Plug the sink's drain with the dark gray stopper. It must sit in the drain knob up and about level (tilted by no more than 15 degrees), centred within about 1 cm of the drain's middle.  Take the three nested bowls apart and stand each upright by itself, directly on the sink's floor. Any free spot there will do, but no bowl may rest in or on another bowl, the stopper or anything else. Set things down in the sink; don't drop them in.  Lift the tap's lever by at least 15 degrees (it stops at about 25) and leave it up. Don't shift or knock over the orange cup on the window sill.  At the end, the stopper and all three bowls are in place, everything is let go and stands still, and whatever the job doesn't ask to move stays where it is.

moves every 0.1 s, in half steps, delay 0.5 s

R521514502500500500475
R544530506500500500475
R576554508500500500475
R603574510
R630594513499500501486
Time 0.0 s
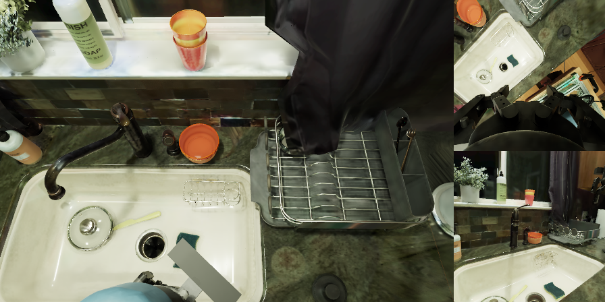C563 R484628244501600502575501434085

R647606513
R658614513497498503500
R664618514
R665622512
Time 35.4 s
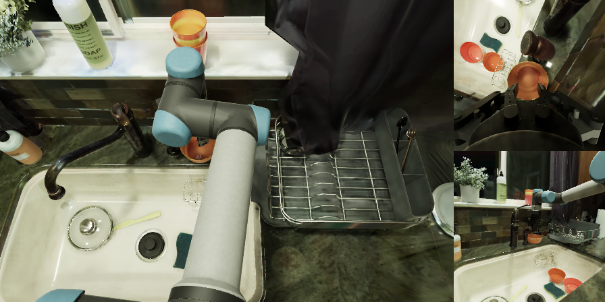C563 R479684354500600500458500591045

R497592500
R499588499
R499580499
R500558497
R500538497
R500522497
R499514499
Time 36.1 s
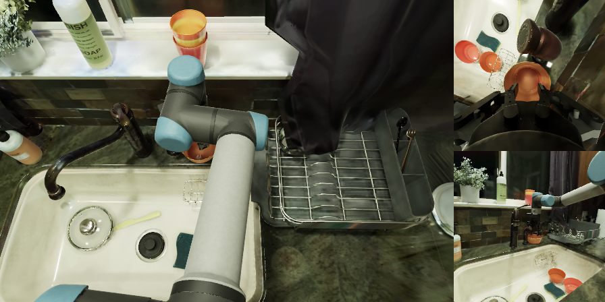C563 R479691354500600500458500591045

R500508500
R500506500
hold
hold
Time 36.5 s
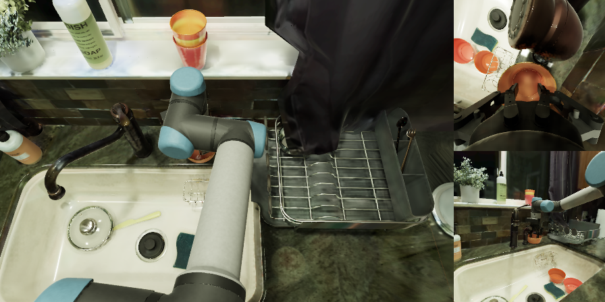C563 R479699354500600500458500591045

hold
R500498500500500500540
R500498500500500500540
R500498500500500500540
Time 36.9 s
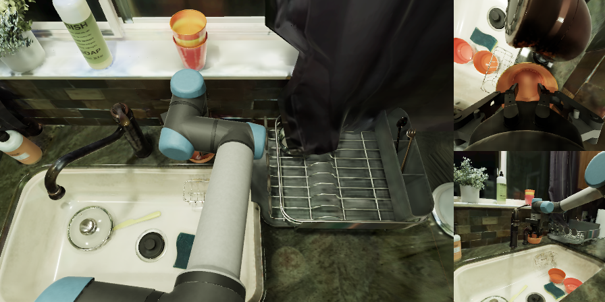C563 R479700354500600500458500591045

R500498500500500500540
R500498500500500500530
R500498500500500500515
R500498500500500500515
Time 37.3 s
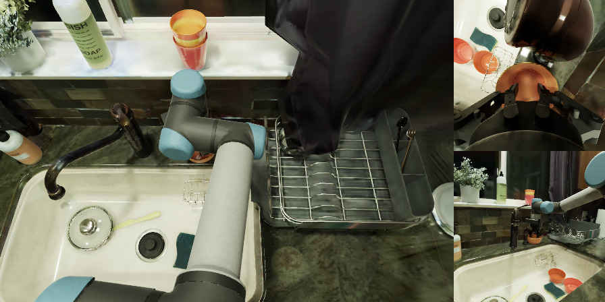C563 R479700354500600500458500591045

R503470494500504500515
R505442487501508501515
R520414451503522500515
R537394416503532500515
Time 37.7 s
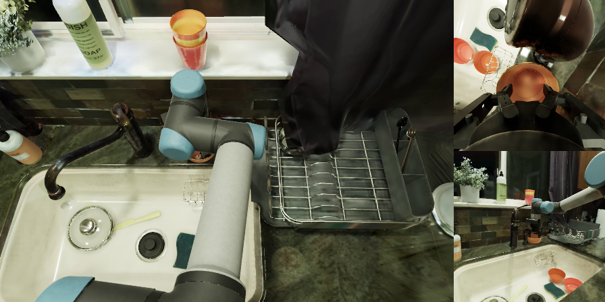C563 R479700354500600499458501591070

R522404372501544499515
R502420339500552500515
R460456323500556500515
R425486318501558499515
R397514323501560499515
R374534328501560499515
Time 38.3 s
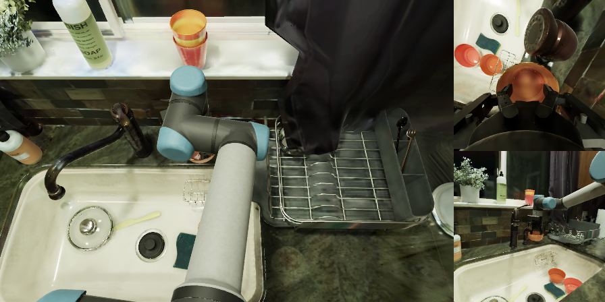C563 R480692349500600500464500593070

R362548336501560499515
R354556341501560499515
R349564345501560499515
R346568351501560499515
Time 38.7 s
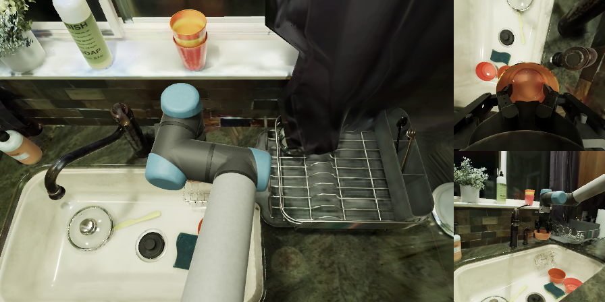C563 R477686329500600499486501599070

R346576354503560500515
R346582359503560500515
R349594365501560501515
R351604371500560500515
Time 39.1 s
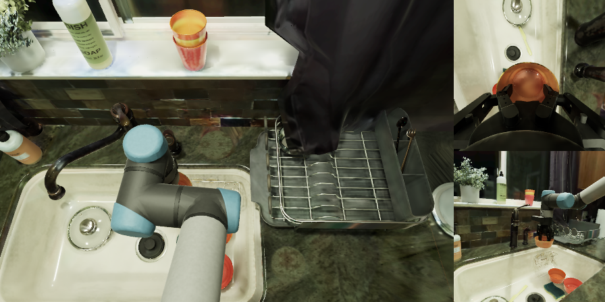C563 R461691309500600499511501599070

R357622382500560500515
R362638394500560500515
R379662418500558500515
R396678439500558500515
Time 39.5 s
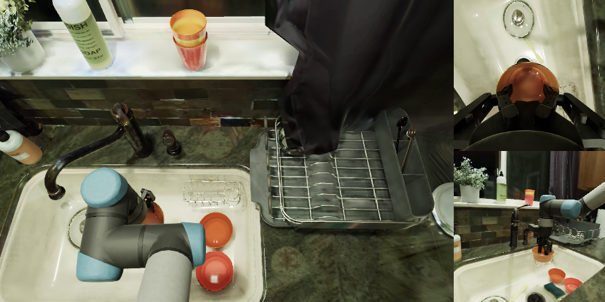C563 R442701292500600500536500593070

R418682462500554500515
R434680477500552500515
R448662486500540500515
R459644492500530500515
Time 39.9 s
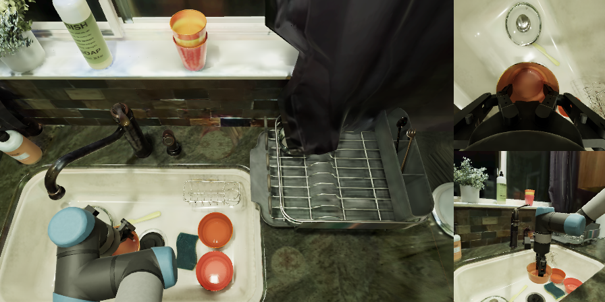C563 R424715278500600500558500581070

R470614498501520499515
R479588501501512499515
R487558501501506499515
R491534503501502501515
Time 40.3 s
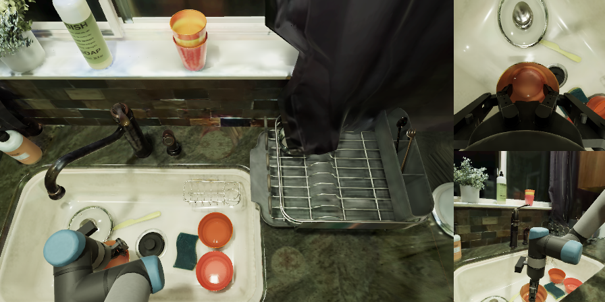C563 R413736272500600500575500566070

R496518501501500501515
R497508503501500501515
R499504501500500500515
R500502503500500500515
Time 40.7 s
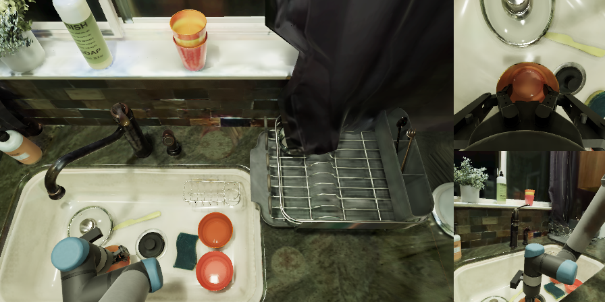C563 R409751271500600499581500558070

R500502503500500500515
R500500503500500500496
hold
hold
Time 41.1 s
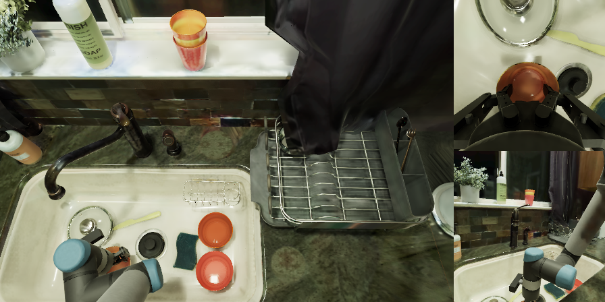C563 R408754271500600500582500557070

hold
hold
hold
hold
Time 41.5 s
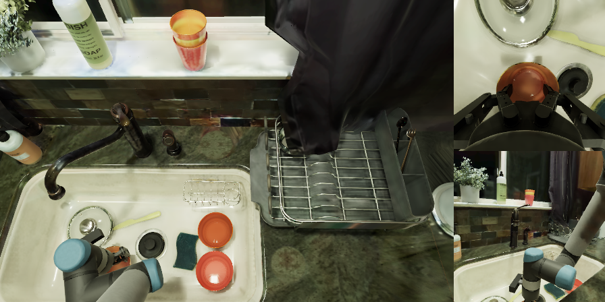C563 R408754271500600500582500557070

R501472499500500500460
R500444500500500500460
R500402500504500502460
R500366500507500504490
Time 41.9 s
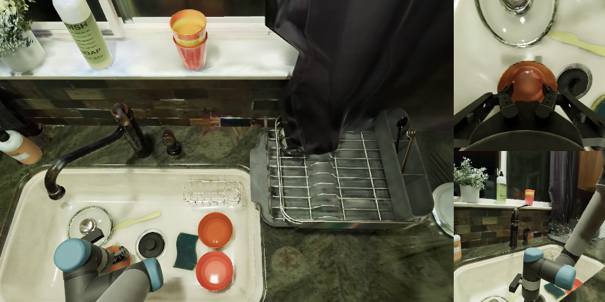C563 R408754272500600500582500557066

R508338509515502510460
R516318517521502513465
R531310536526502516478
R545308551529502519479
